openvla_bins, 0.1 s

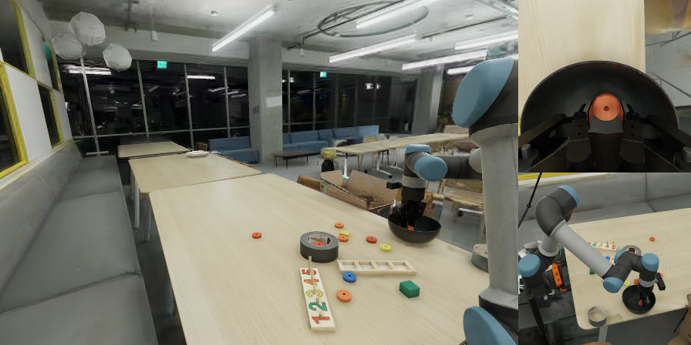R 569 198 958, 3 97 23, 94 -11 34, 33. Camera 477, -3 -97 -24

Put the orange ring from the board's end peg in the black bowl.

128 125 127 128 128 128 145
